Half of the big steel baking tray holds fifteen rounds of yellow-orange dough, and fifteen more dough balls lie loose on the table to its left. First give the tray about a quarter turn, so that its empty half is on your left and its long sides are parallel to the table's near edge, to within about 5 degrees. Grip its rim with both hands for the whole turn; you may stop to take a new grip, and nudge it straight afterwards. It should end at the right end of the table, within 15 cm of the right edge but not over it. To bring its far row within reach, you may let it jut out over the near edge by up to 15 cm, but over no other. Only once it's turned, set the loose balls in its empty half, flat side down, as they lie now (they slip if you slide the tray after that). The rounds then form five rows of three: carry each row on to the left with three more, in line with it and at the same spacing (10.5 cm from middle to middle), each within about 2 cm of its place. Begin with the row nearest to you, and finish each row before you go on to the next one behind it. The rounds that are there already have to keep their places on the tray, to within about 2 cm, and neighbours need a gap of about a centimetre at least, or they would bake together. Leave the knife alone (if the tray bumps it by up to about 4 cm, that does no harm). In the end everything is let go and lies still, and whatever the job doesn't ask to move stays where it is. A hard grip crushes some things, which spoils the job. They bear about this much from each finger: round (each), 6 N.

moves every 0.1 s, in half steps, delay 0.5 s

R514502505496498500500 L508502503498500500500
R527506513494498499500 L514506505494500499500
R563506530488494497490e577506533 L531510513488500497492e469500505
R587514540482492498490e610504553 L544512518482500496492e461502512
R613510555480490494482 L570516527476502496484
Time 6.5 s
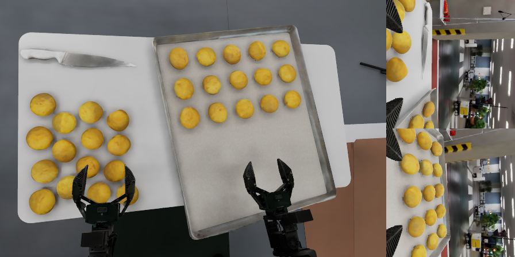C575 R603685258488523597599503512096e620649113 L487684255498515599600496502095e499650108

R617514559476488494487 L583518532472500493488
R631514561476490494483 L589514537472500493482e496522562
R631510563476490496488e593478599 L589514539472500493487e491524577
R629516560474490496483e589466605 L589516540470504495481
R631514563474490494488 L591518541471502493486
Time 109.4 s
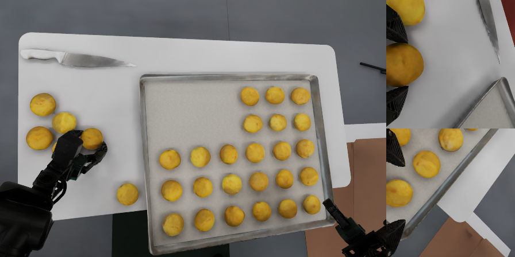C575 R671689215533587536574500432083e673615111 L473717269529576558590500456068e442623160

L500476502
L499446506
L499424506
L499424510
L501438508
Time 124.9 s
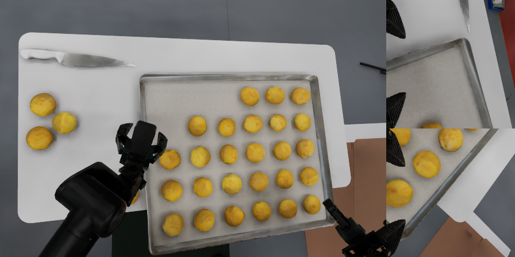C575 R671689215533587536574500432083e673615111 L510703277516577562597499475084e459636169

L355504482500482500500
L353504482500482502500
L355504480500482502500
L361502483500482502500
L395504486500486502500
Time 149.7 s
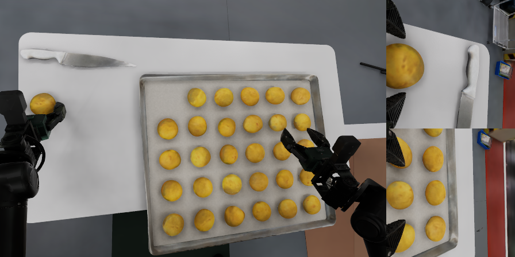C575 R633687281497567574600500505083e668632159 L434716295489577563599500516082e458628180

hold
L500500500500500500505
L500498500500500500505
L500500500500500500496
L500500500500500500494
L500500500500500500494
hold
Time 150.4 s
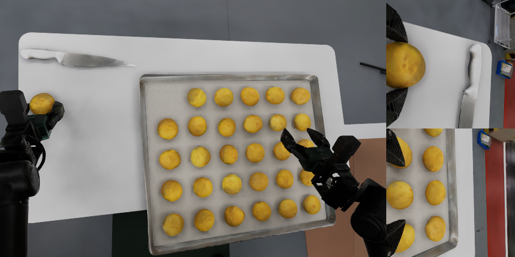C575 R633687281497567574600500505083e668632159 L434717295490577563599500516070e459628181

hold
hold
L500488500
L500476500
L496448502
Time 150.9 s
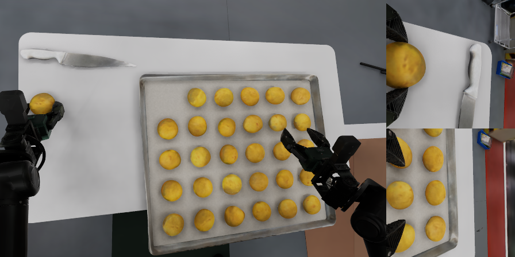C575 R633687281497567574600500505083e668632159 L434717295490577563599500516069e459628181

L496426502
L497426506
L499438506
L500468502
L496486502
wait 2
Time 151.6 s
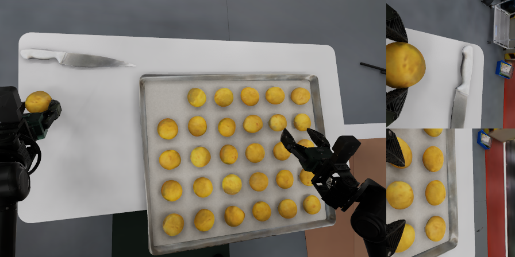C575 R633687281497567574600500505083e668632159 L434707295490577563599500516069e455626178

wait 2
L514498503
L530500505500502500500
L573500511500510500500
L603500512500514500500
L633500517500516498500
L637500517500516498500
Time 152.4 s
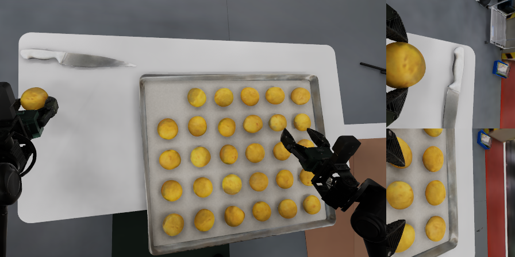C575 R633687281497567574600500505083e668632159 L434701295490577563599500516069e453625177

L643498519500518498500
L641498519500518500500
L641494519502518500500
L641494519502518500500
L639496519500518500500e561516530
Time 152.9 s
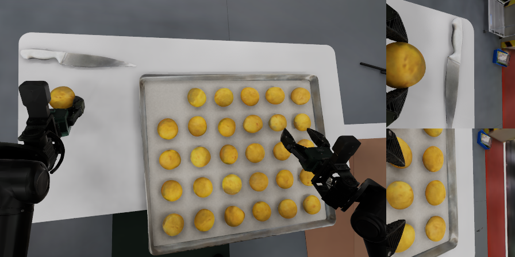C575 R633687281497567574600500505083e668632159 L459701298496577564600500506069e458629178

L641494519500518500500e567512534
L643494519500516498500
L637496519500516500500
L629510516500516500500
L617522515500516500500
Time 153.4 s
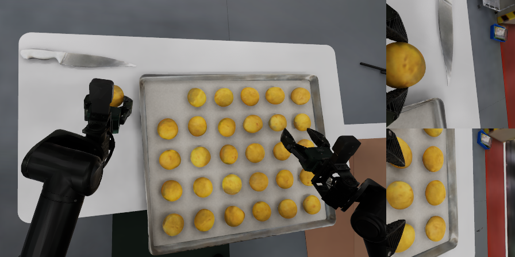C575 R633687281497567574600500505083e668632159 L493701302505577564600501491069e470633185

L570552509500510500500
L528572505
L498570496
L503552494
L504526498500500500515
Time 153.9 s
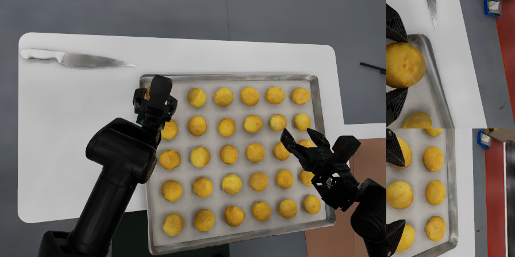C575 R633687281497567574600500505083e668632159 L523701306514577563598500479069e484633192

L502512498500500500515
L504502502500500500513
L504502498498500500505e495492506
L504500500e493494505
L496500504
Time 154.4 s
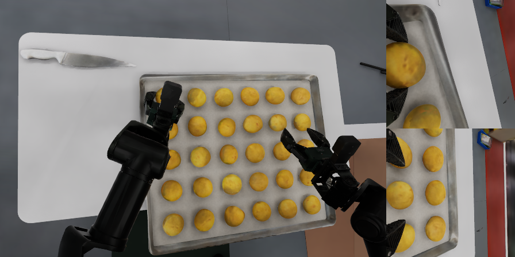C575 R633687281497567574600500505083e668632159 L529715307515577562597500476070e492633194

hold
L504500498
hold
hold
hold
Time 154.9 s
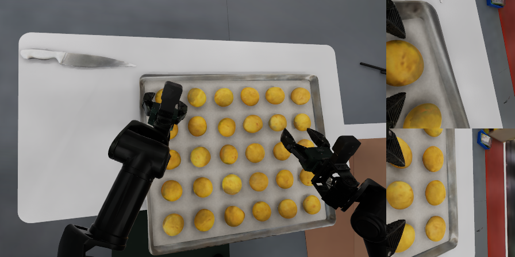C575 R633687281497567574600500505083e668632159 L529715307515577562597500476084e492633195

hold
hold
L498486500
L500470500
L500434498
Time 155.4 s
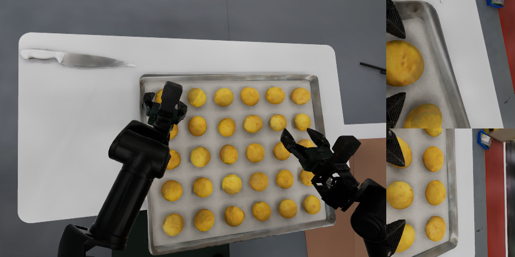C575 R633687281497567574600500505083e668632159 L530715307516577562597500476084e492633195

L501406494
L489402465504502498506
L482418430504502498506
L473444407500500500509
L479452408500502498507
L482466434502502498506
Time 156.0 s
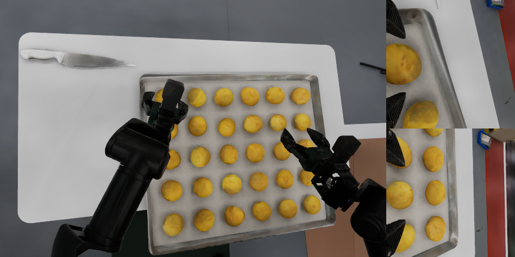C575 R633687281497567574600500505083e668632159 L529704305515578561597500477084e486633192

L486480458
L496490480
L499498494
hold
hold
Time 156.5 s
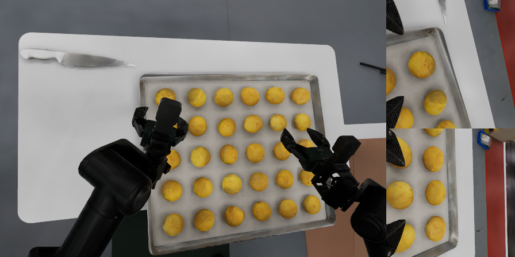C575 R633687281497567574600500505083e668632159 L524690288516577562597500476093e475638182

hold
hold
hold
hold
hold
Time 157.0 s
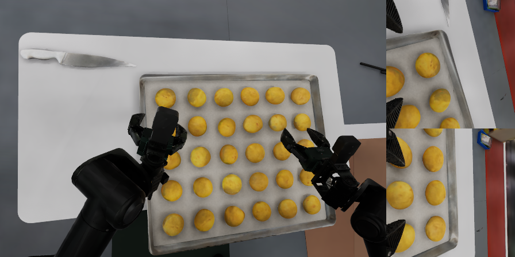C575 R633687281497567574600500505083e668632159 L523688284516577562597500475095e473640178

hold
hold
hold
hold
hold
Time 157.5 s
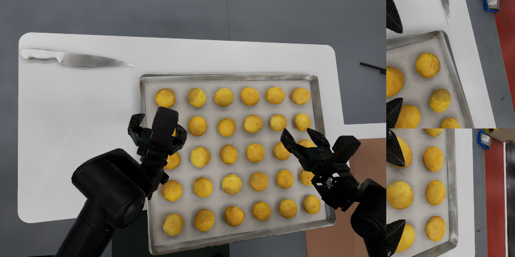C575 R633687281497567574600500505083e668632159 L523688284516577562597500475095e473640178

done
